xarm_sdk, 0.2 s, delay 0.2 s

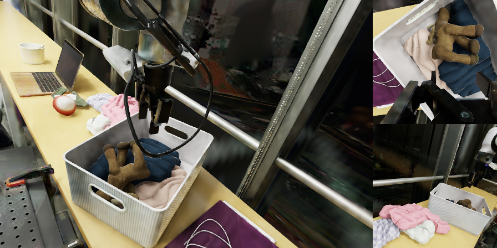R 560 -9 254, 1 0 -100, 7 100 0, 70. Camera 302 -410 540, 61 63 -48, 78 -59 22
arm.set_servo_cartesian([560.1, -9.2, 253.9, -179.8, 0.6, 176.2])
arm.set_gripper_position(670)

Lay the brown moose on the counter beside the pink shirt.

arm.set_servo_cartesian([544.4, -11.6, 259.5, -180.0, -0.2, 176.0])
arm.set_gripper_position(662)
